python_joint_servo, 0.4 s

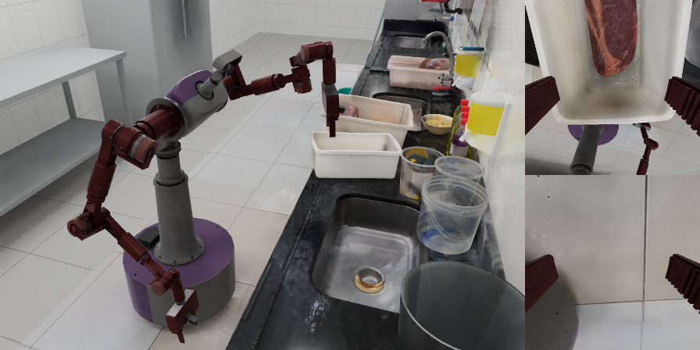R joints 117 -76 -87 -76 17 51 -8, 302 -407 -604, 12 0 -99, 2 -100 1, 92. L joints -69 99 -10 -46 -97 109 -79, 714 68 185, 10 4 -99, 38 -93 0, 91. Base. Camera 1058 -1392 827, -34 80 -50, 92 39 0
right.servo_j([2.041, -1.326, -1.526, -1.329, 0.302, 0.898, -0.147])
right.gripper.move(0.092)
left.servo_j([-1.197, 1.722, -0.169, -0.812, -1.686, 1.895, -1.385])
left.gripper.move(0.091)
base.move(0.000, 0.000, 0.000)

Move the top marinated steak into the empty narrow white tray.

left.servo_j([-1.230, 1.745, -0.206, -0.778, -1.674, 1.927, -1.386])
left.gripper.move(0.092)
